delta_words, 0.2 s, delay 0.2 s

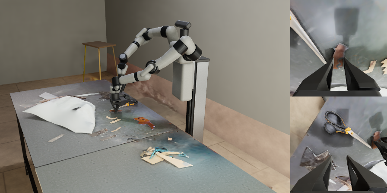R -183 717 2109, 0 100 1, -25 1 -97, 41. L -218 810 1933, 1 100 0, 32 0 -95, 27. Camera 829, 0 34 94, 100 0 0

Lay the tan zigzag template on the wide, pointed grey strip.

R right 0 tipaway 0 open 1 L right 2 tipaway 0 open 8
